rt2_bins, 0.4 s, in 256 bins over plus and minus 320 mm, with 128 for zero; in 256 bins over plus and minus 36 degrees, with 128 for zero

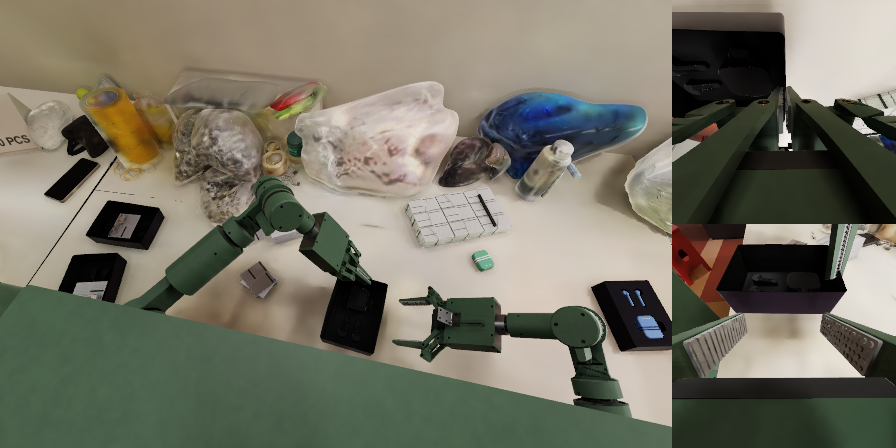R 337 -86 86, 4 77 -64, 100 -5 0, 85. L 422 6 92, -4 -57 -82, 100 -7 0, 2. Base. Head 12 58. Camera 116 12 828, 52 11 -85, 20 -98 0

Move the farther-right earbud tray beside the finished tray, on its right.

0 128 128 128 128 128 128 2 128 141 125 128 133 126 255 128 128 128 128 128
